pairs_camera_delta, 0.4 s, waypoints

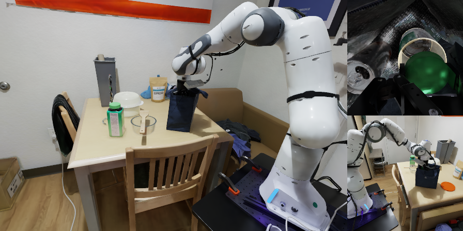R 42 -68 1071, -11 88 46, -75 23 -62, 59. Camera 537, 7 -91 -42

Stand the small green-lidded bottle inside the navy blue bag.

position x=-3 y=-4 z=+8 rotation rx=+0.5 ry=-0.1 rz=+0.1 grip=-40
